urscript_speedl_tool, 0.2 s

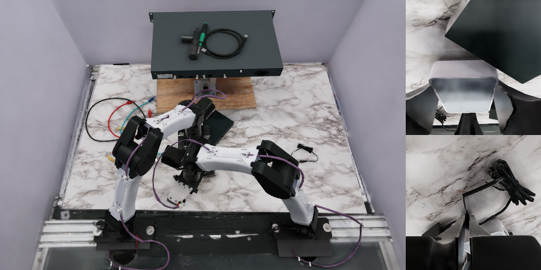R -29 942 346, -9 100 -2, -89 -7 44, 7. L -29 944 454, 2 100 6, 100 -2 4, 70. Camera 965, 0 87 49, 100 0 0

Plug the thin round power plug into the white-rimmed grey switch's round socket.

speedl(in_tool([-0.001, -0.015, 0.021, 0.02, 0.01, 0.00]), a=5) # right
rq_move(255) # right
speedl(in_tool([-0.002, 0.000, -0.001, 0.00, 0.00, 0.00]), a=5) # left
rq_move(88) # left
